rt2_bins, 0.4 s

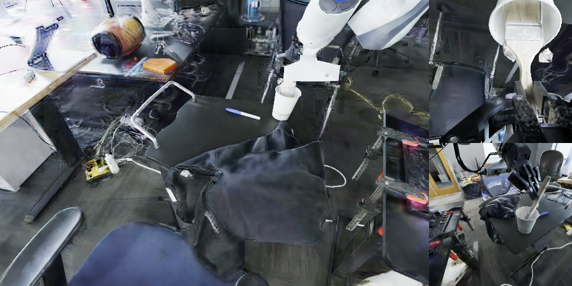R 525 -168 190, 24 -62 -74, 93 38 -2, 18. Camera 425 591 547, 33 -64 -69, -90 -44 -2

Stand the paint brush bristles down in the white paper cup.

0 128 128 128 128 129 129 254
